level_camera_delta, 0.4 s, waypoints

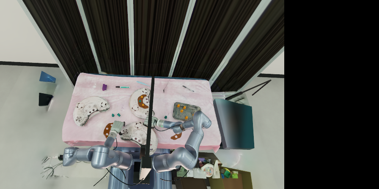R 88 1306 454, -13 93 -34, -93 0 38, 17, tips -18 97 114, -36 116 137, -40 79 98, -50 82 79, -68 78 74. L -129 1308 429, 32 95 0, 23 -8 97, 59, tips -9 82 127, 6 134 142, 15 78 86, 28 81 72, 46 79 68. Camera 1382, 2 86 51, 100 -3 0

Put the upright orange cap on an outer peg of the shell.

R436488474499492501492t500500500 L447501531495468498499m500500500r500500500
